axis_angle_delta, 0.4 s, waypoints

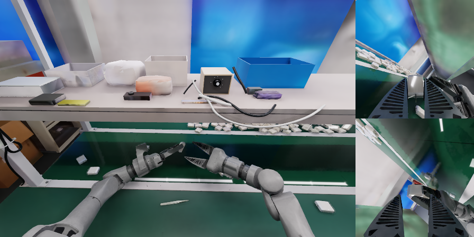R 554 -37 147, 65 73 -21, -70 47 -54, 71. L 598 24 133, 49 -86 13, -70 -31 64, 40. Base. Camera 50 24 658, 84 1 -54, 0 -100 -1

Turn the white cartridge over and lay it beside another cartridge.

right position: 1.5 1.6 -0.6; gripper: 7.2
left position: -0.3 -0.5 -0.1; rotation: -0.64 0.66 -0.40 0.9; gripper: 3.5
base: 0.0 0.0 0.0
